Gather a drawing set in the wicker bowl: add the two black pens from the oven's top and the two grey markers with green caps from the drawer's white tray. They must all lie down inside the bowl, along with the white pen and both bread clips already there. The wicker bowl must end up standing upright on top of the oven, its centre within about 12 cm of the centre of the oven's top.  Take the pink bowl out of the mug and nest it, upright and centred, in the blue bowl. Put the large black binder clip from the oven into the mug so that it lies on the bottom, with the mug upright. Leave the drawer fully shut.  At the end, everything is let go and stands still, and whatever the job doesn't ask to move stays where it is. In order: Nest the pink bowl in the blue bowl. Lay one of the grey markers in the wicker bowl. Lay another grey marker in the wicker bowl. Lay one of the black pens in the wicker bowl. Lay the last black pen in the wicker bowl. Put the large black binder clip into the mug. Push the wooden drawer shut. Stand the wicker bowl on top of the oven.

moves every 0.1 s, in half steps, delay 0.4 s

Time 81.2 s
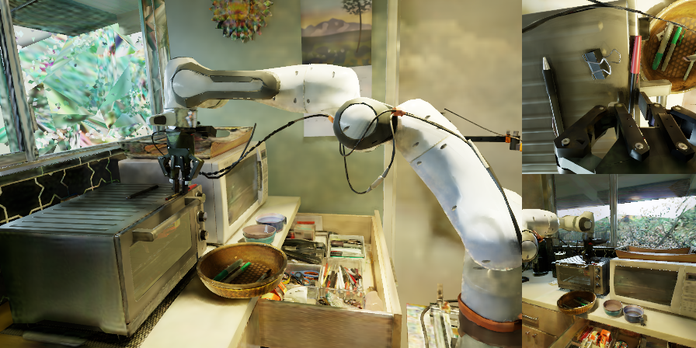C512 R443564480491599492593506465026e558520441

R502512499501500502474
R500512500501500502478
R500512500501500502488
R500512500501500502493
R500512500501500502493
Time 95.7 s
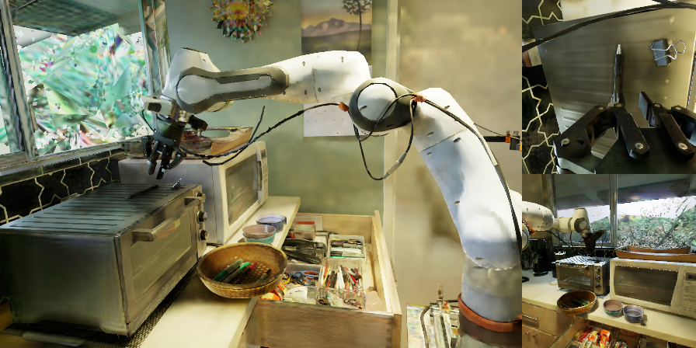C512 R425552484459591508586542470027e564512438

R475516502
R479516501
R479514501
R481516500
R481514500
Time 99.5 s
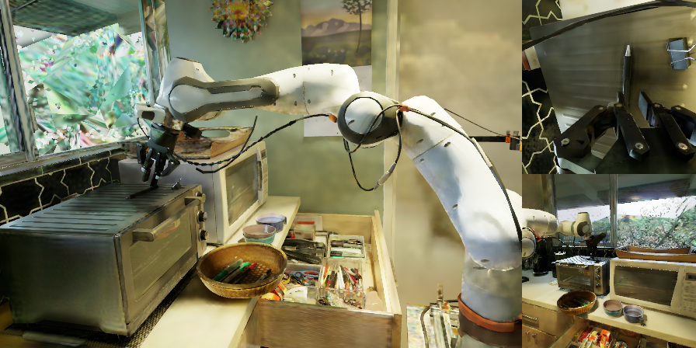C512 R421557486458591507585542467027e559517440

R476518499498496504500
R477518498498496504500
R477516498498496504500
R477516498
R476518499499496503489
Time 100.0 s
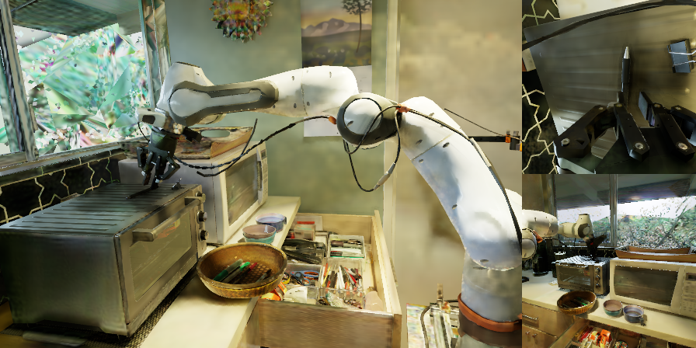C512 R420560486458591506585541467027e559518440

R475520497499496503489
R475516497499496503493
R479516497
R479516497499496503485
R479516497499496503484
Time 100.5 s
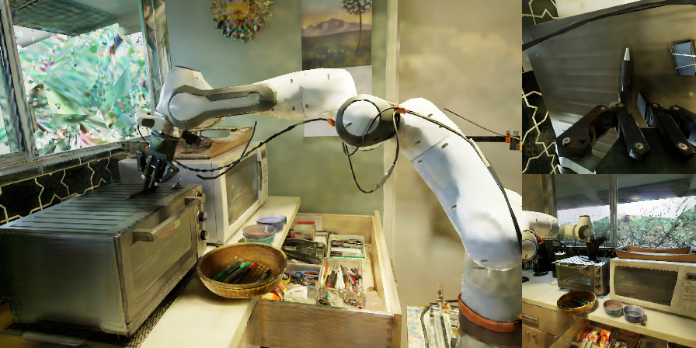C512 R419562486458591506585542467015e558519441

R480516499498496501485
R483520496497496499494
R486522497
R486522497
R488522496
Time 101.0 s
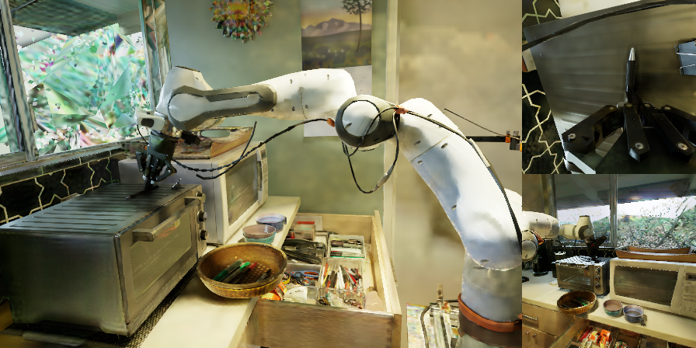C512 R418561486457590506584543467000e558519441

R488520496
R489520498
R489520498
R489520498
R489520498
R489520498
R491520497
R491520497
R493520497
R495520496
R495520496
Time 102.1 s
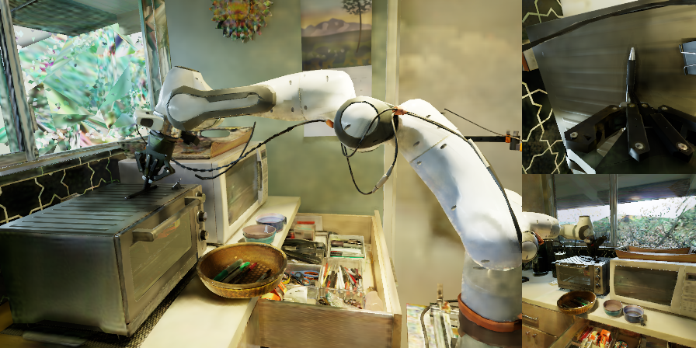C512 R417561486456590506584543467000e557520441

R497520495
R497520495
R508496495
R519472493
R523468492489508498539
R523464492478520500539
R523464495471532502535
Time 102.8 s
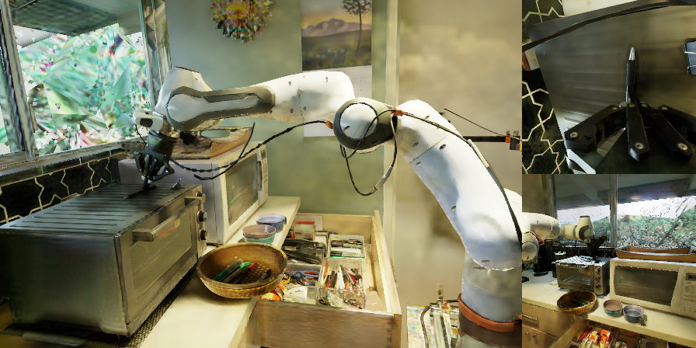C512 R417561487456589506584544467000e557520441

R521464499465538501527
R518470498465542501518
R513472499463544502509
R507478500463544502500
R504482502462544500500
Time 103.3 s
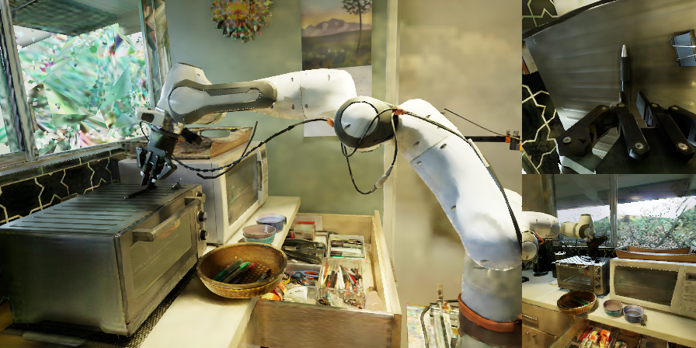C512 R419559485456590500580539454030e558520441

R499484506462544500500
R494488509462544503500
R489492512462544503500
R487494513462544503500
R489492512473532503500
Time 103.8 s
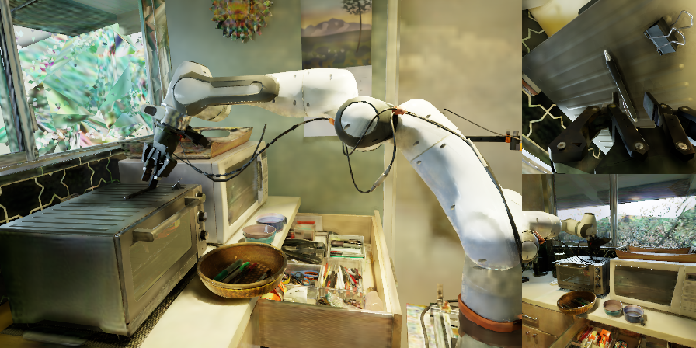C512 R420557485454588492564526428040e559520443

R491490508485520503500
R493486507492512503500
R493484504497508502500
R493482504497506502500
R493484504497506502500
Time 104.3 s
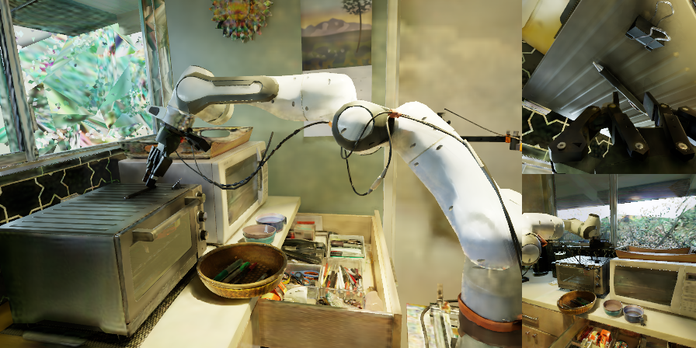C512 R419558486451586485547512413040e558522445

R495488503
R496494500
hold
hold
hold
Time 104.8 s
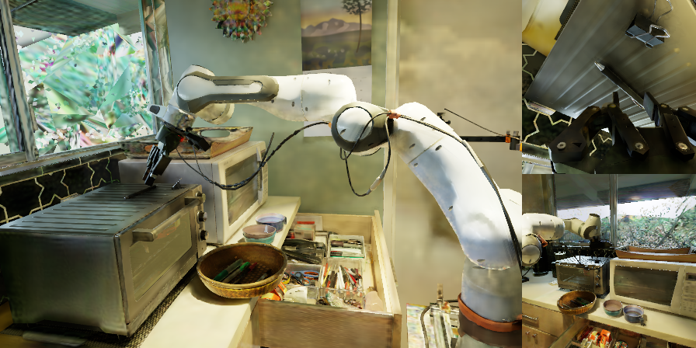C512 R419556487450585485544510411040e558523445

hold
R504500502
R504500502
hold
hold
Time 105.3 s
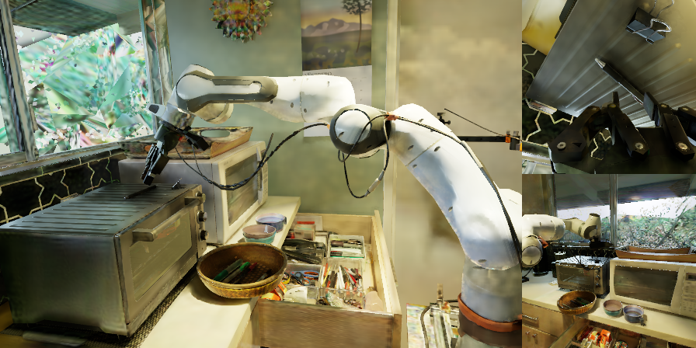C512 R418556487450585485544510411040e557524445

hold
R496508498
R490516495
R487522494
R485524495
R483522499
R482518502
R481514503
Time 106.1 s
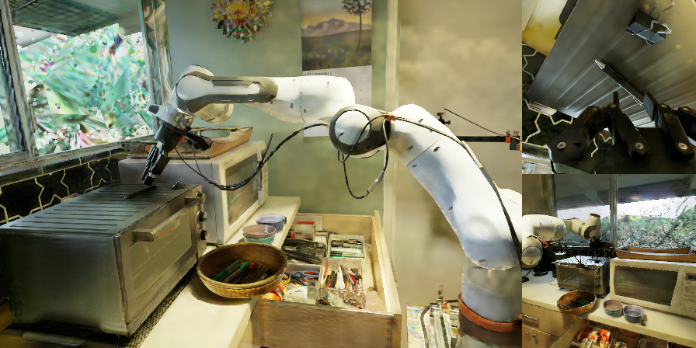C512 R418558486450585484544509411040e557525445

R482514505
R482510505
R484510505
R484506505505502504500
R485506507505502504500
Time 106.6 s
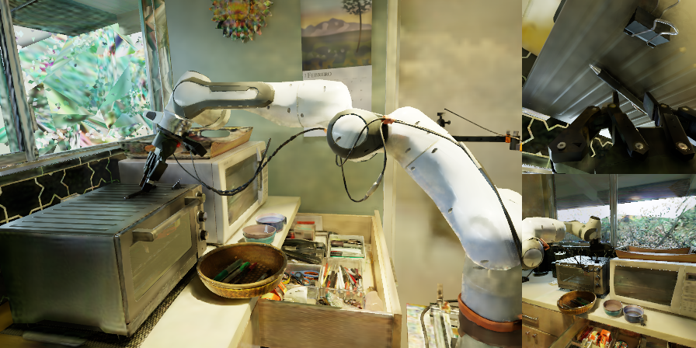C512 R416561485451586483545508411040e555526445

R485504507505502504500
R488506508
R489506509504502502461
R489506509504502502461
R491506508504502502464
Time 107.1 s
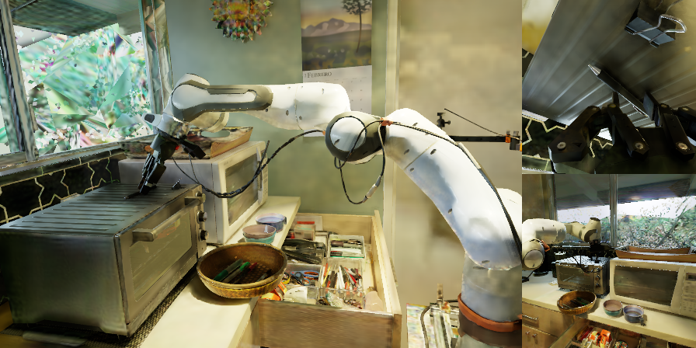C512 R415563485451586483545508411040e554527445

R491508508504502502474
R493508507504502502483
R494506506503502501490
R498508504503500501491
R501508502502500499491
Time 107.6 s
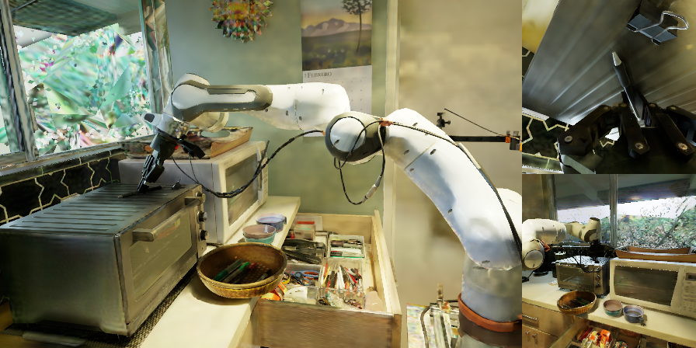C512 R415562485450585484544509411010e554528445

R501506502
R503506501
R503506501
R503506501
R503506501
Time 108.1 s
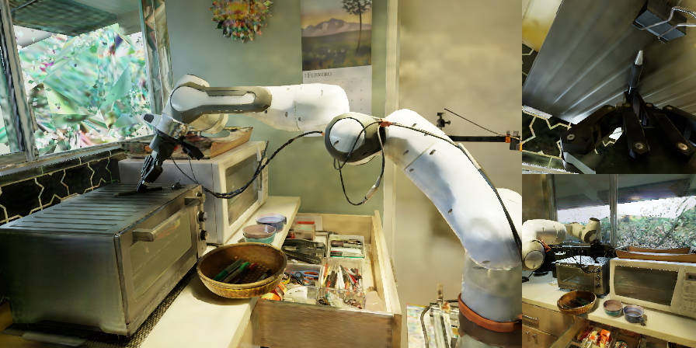C512 R414562486449585485544511411010e555527445

R503506501
R503506501
R503506501
R503506501
R503506501
R503506501
R503506501
R514488503
R522472505
R548432507499494498491
R573392510498488497491
R598384501498482497491
R608390490496480498491
R612410475494478499491
R590442466494480499491
R594466458495480496491
R602480451495480496491
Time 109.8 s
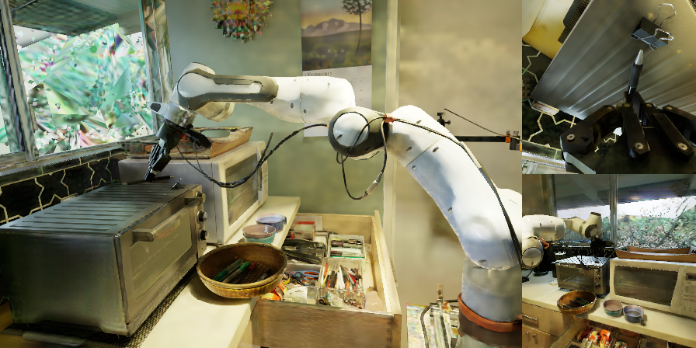C512 R422551490451586485546511412010e559523446

R614486448495480496491
R601484454496484498491
R607482455497484499491
R608484454498484501491
R616486452497482502491
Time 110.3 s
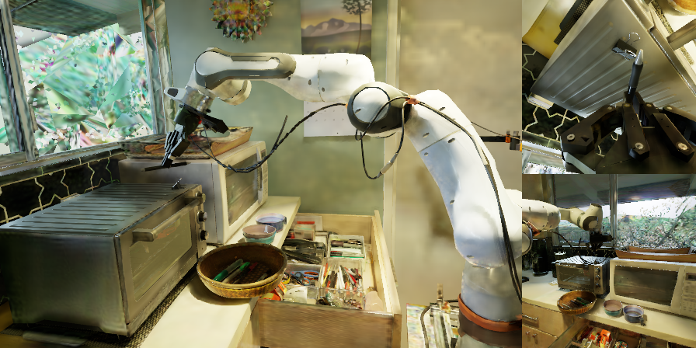C512 R436546488454586479553508416010e570510444

R598486456498486501491
R600486455498486501491
R604486450498484501491
R611486448497482502491
R596484453497484502491
